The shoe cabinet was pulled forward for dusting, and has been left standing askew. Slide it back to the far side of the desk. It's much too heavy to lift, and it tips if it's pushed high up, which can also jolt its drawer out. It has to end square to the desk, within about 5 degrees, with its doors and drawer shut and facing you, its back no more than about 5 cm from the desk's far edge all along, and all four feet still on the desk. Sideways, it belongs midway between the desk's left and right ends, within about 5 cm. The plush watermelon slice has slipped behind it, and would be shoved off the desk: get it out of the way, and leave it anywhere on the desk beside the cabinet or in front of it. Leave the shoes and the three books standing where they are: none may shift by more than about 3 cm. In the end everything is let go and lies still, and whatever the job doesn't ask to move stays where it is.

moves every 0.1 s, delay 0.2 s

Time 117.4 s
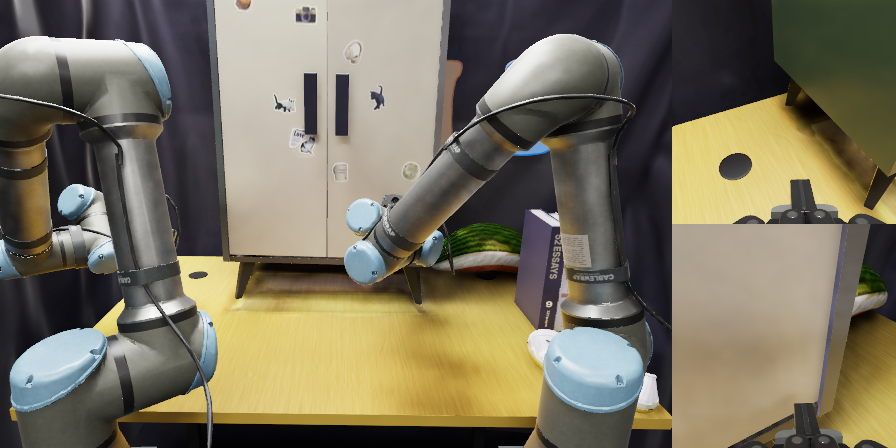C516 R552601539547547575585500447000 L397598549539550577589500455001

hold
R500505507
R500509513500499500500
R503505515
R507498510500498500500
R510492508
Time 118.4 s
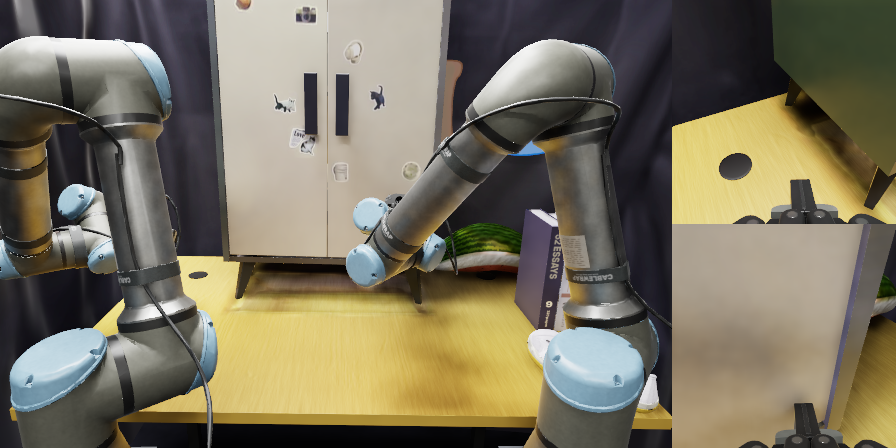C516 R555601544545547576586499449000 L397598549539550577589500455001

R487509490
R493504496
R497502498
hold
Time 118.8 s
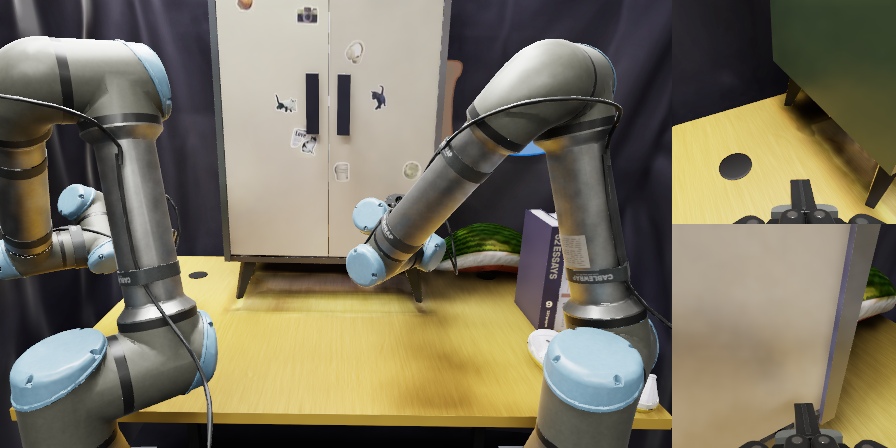C516 R554601544545547576586499449000 L397598549539550577589500455001

hold
R499503503
R497505506501500500500
R501501508
R506495508501499501500
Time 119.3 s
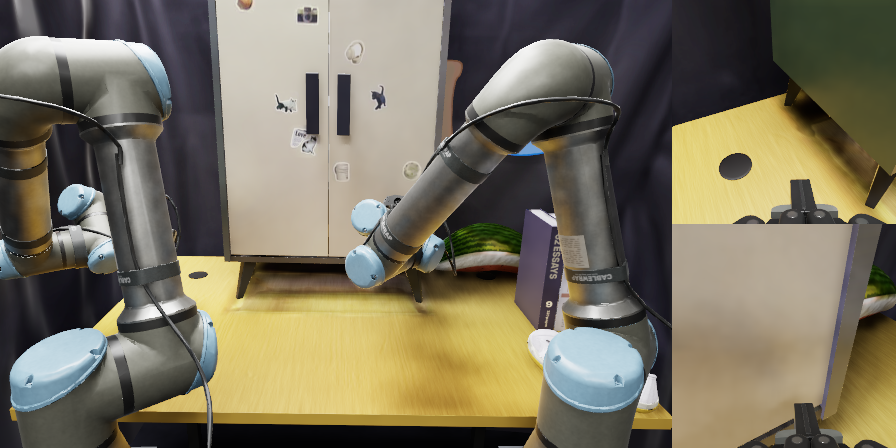C516 R553603544545547576586499449000 L397598549539550577589500455001

R510491508500498501500
R509491508
R514488511500497500500
R500500500500500500500
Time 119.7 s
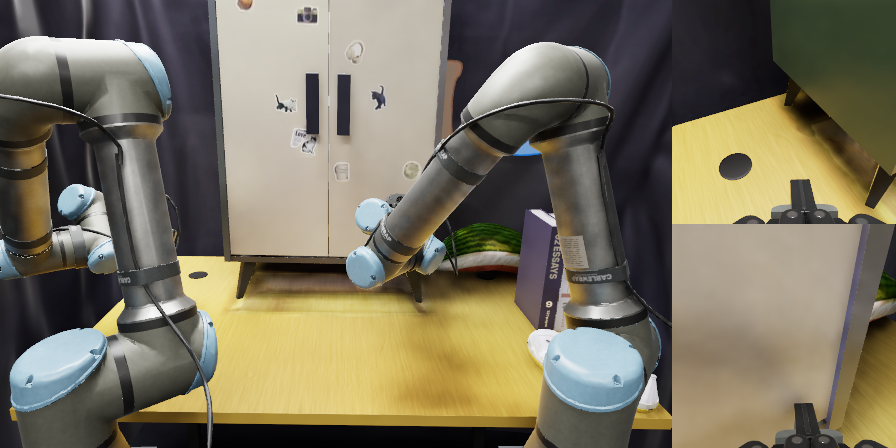C516 R555601547543547577587500451000 L397598549539550577589500455001

R500500500
R503498502
hold
hold
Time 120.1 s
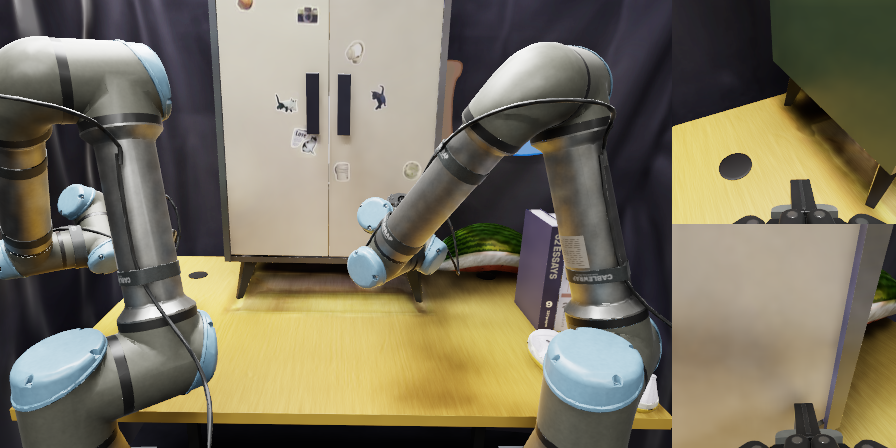C516 R555602546544547577587500451000 L397598549539550577589500455001

hold
R499499501
R498498502
R502496505
R506493507
R514488512500498500500
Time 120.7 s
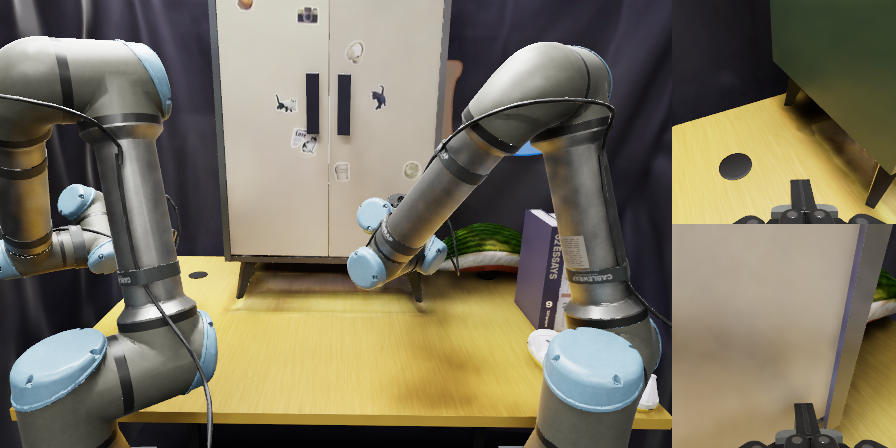C516 R555601547544547577587500451000 L397598549539550577589500455001

R500500500500500500500
R500500500
R489510487
R491508494
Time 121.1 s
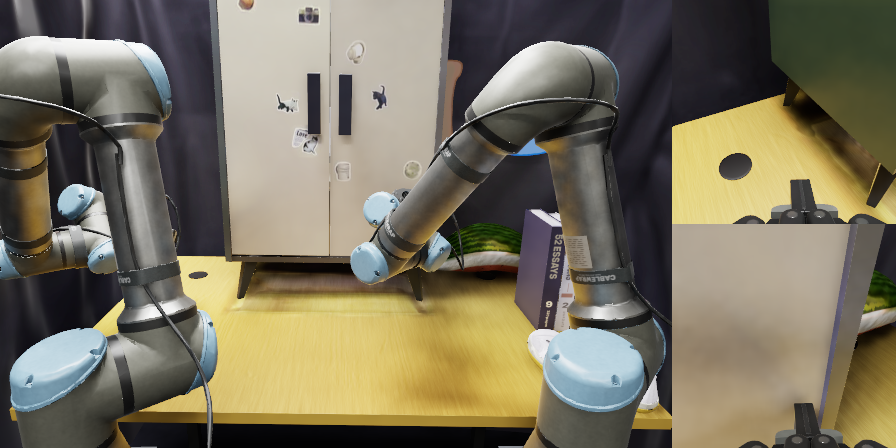C516 R557600547542548577588499452000 L397598549539550577589500455001

R497503498
hold
hold
hold
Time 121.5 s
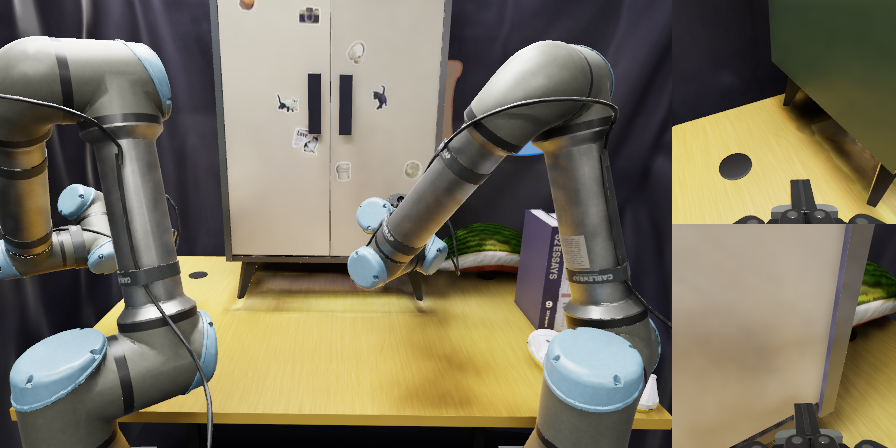C516 R555602545543547577587499451000 L397598549539550577589500455001

R499503505
R498505510
R501501512501499500500
R505496510
R509492508501498500500
R510493508
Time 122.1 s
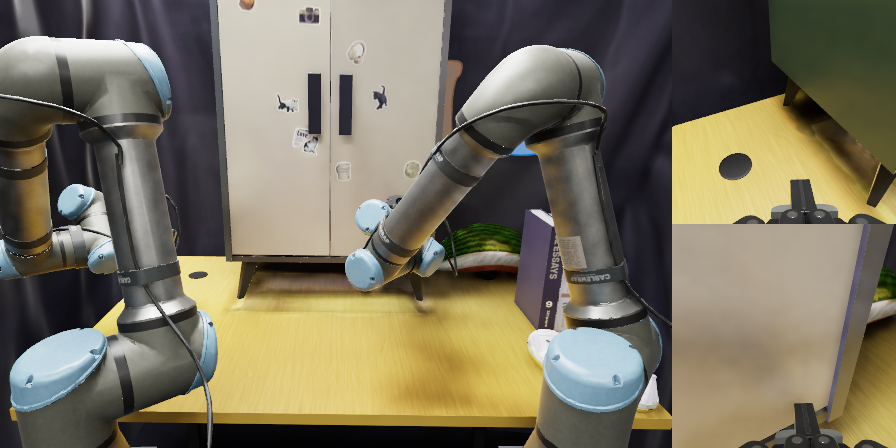C516 R555602549543547577588500452000 L397598549539550577589500455001

R510491509500498500500
R500500500
R500500500
R490507491
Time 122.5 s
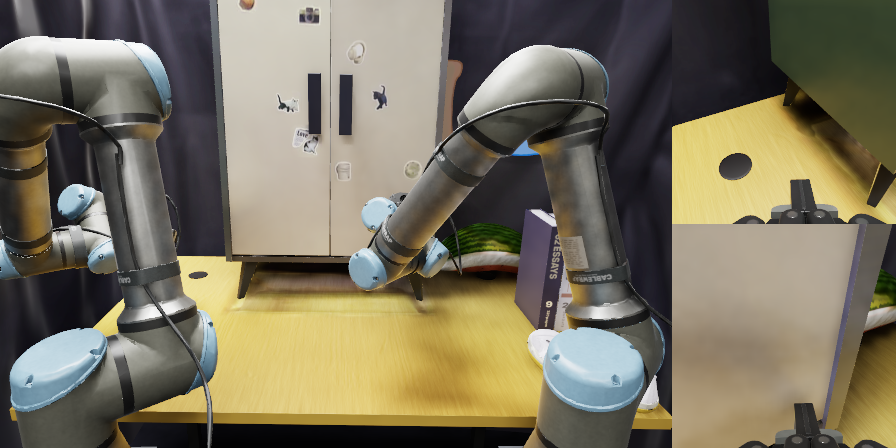C516 R557601550542547578588499453000 L397598549539550577589500455001

R493504496
R497502498
hold
hold
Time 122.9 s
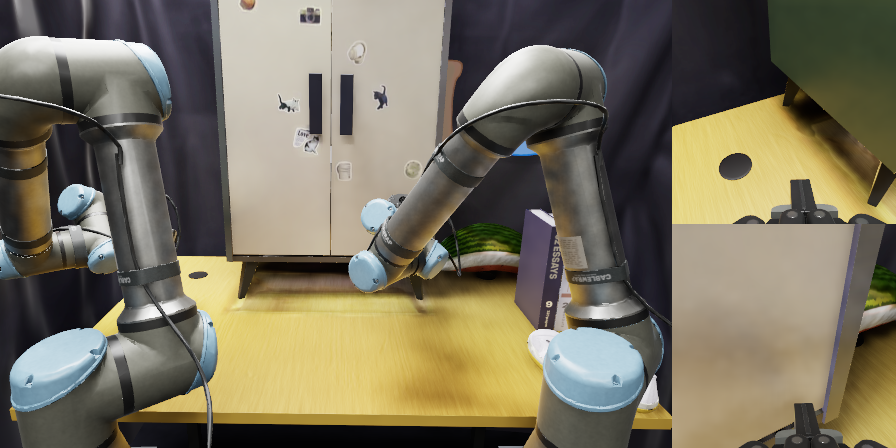C516 R556602548541547578589499454000 L397598549539550577589500455001

R499498495 L501490499504498499500
R498497489 L503480498508496498500
R495493479500501500514 L507461495515493495514
R493491473500501500505 L509449493519492494500
R492485467500500500518 L510439488523491493521
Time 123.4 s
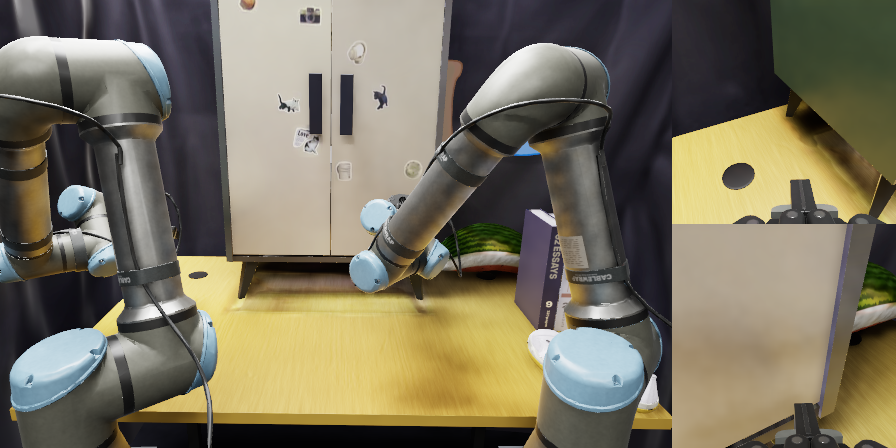C516 R555602546542547578588499453000 L397594549537544581591501458001

R492482464500500500506 L509438486523491493508
R494476464500500500537 L508438481524492492525
R495473465501500500525 L507439479525493492518
R496472467501500500540 L504440473527494492537
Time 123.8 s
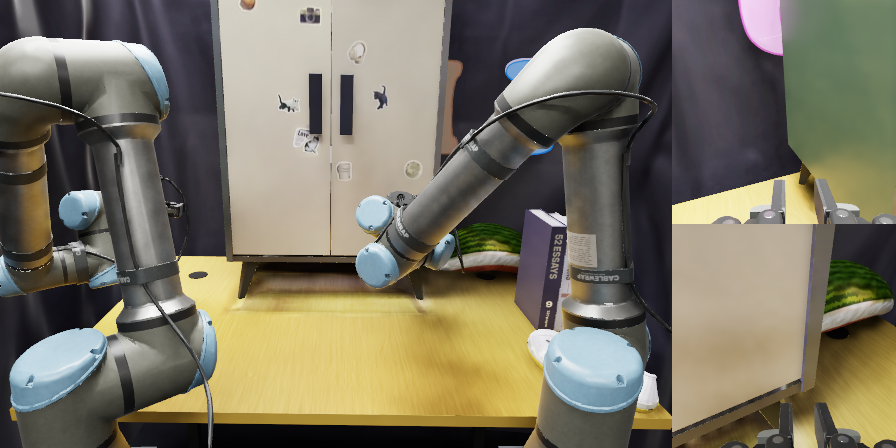C516 R553597534542547578588498453019 L401572545530517594595504469022

R496473468500500501532 L503440471527494491527
R496477473500500501536 L500441466529496491535
R497480477500500501523 L499443463529497490523
R497486484500500500522 L496448458531499491529
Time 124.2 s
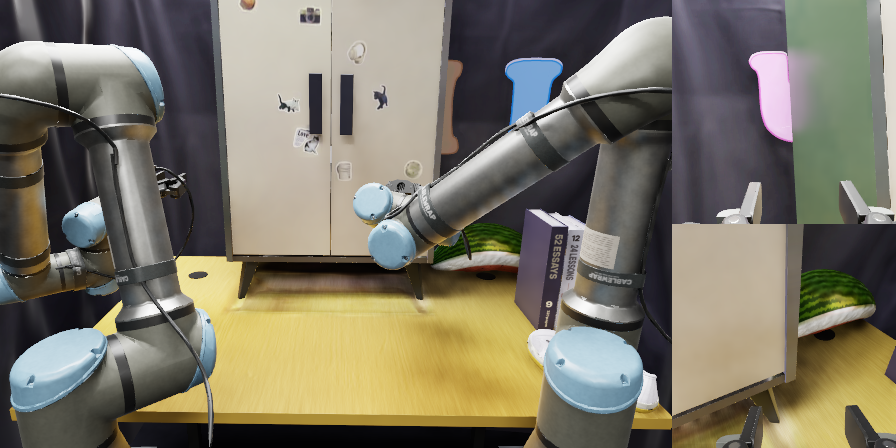C516 R551586521542547578588499453065 L403547533522477595598503478059

R498488487500500500509 L494451456530500491516
R498493494500500500507 L492458456529502492511
R498496497 L492463457527503492500
R499498501 L492474466521503494500
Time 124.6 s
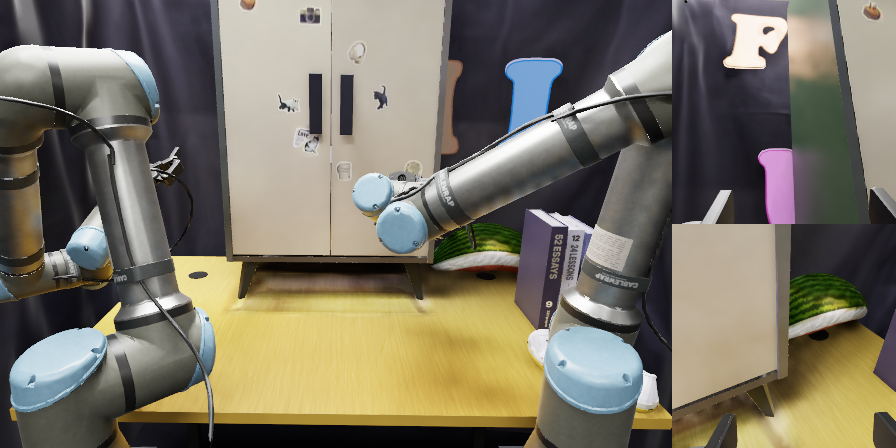C516 R551583516543547578588498453087 L402531520518445582598501479088

L494481474515503496500
L496491487507501499500
L498496494503501500500
hold
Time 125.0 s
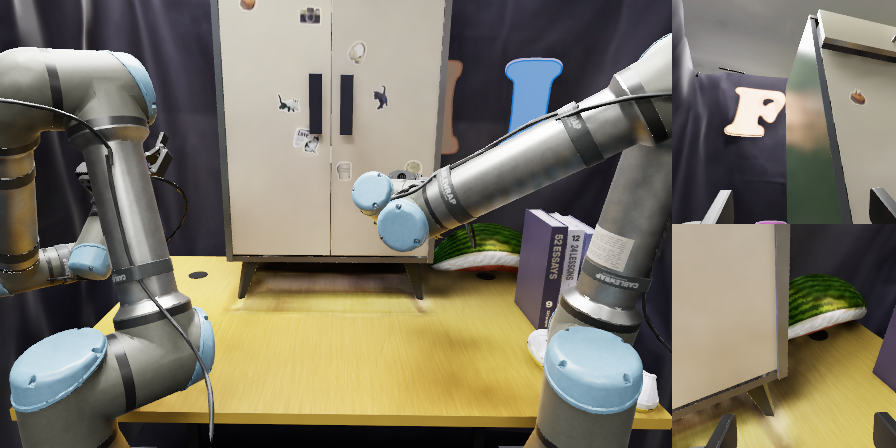C516 R551582516543547578588498453087 L399521508516425564597500475088

hold
hold
hold
L503489504
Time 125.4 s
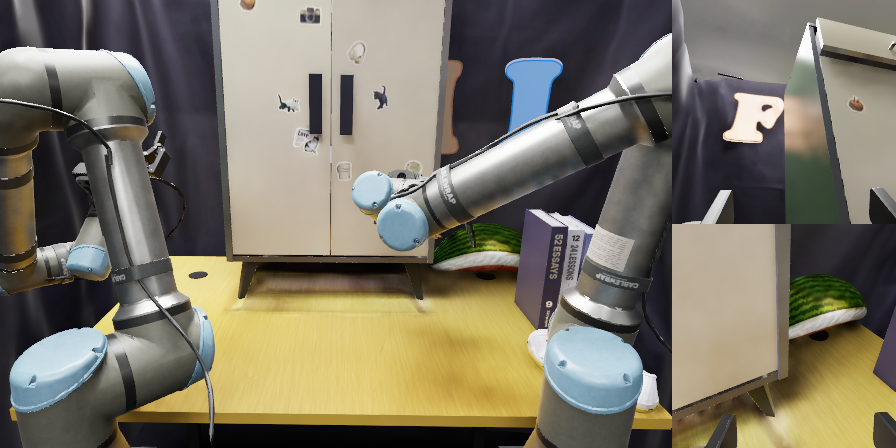C516 R551582516542547578588499453087 L399521507516425564597500475088

L507478507
L516458514
L522446517501499500500
L527437520501498500500
L528436519
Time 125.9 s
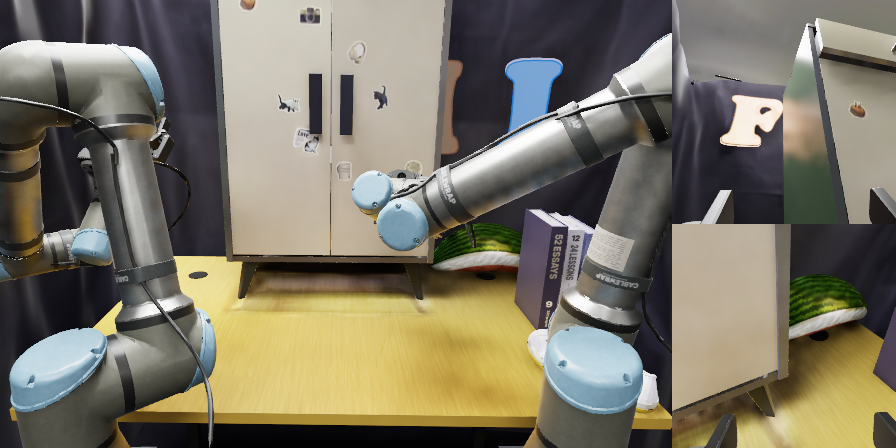C516 R551582516542547578588499453087 L404509512516425564597500476088

L528436519499497500500
L528435519
L527435518498497500500
L527434517498497500500
